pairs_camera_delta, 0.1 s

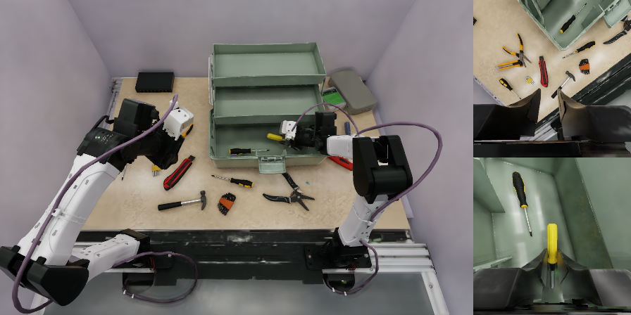R 172 -72 972, -80 -11 58, 19 -98 8, 18. L -189 -9 729, 35 -3 94, 76 60 -26, 38. Camera 864, 0 -48 -88

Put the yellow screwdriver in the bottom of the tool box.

R: grip=+12 | L: position x=-13 y=-3 z=+10 rotation rx=+0.7 ry=-0.8 rz=-2.2 grip=+18
